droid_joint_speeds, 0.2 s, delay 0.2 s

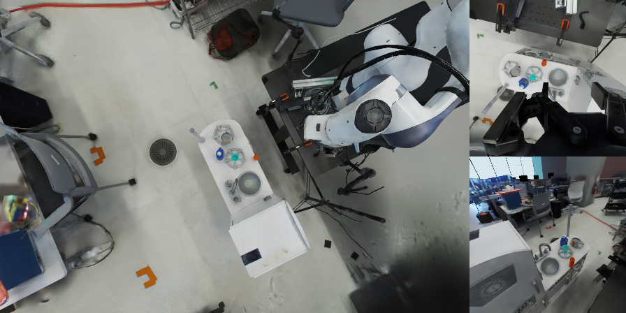R joints 9 -26 12 -136 3 110 2, 386 148 710, 1 -2 -100, -26 96 -2, 63. Camera 683 155 1511, -3 -8 -100, -92 40 0

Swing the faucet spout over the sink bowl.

[-0.01, 0.26, -0.02, -0.11, -0.01, 0.46, -0.11, 0.26]
